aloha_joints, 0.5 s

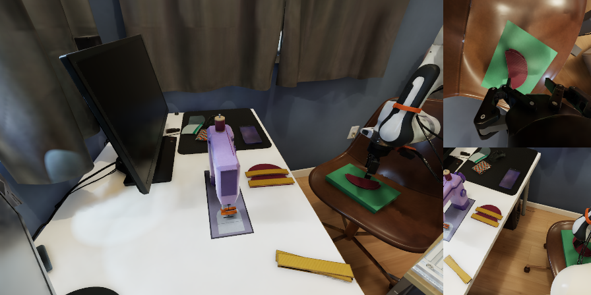R joints -31 50 0 -133 -16 182 -43, 376 -211 -144, -2 1 -100, -48 88 2, 89. Camera 98 691 460, 74 -39 -55, -48 -88 -2
[-0.549, 0.868, -0.007, -2.318, -0.287, 3.181, -0.752, 1.00]

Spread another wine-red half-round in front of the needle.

[-0.574, 1.043, -0.020, -2.165, -0.297, 3.222, -0.778, 1.00]
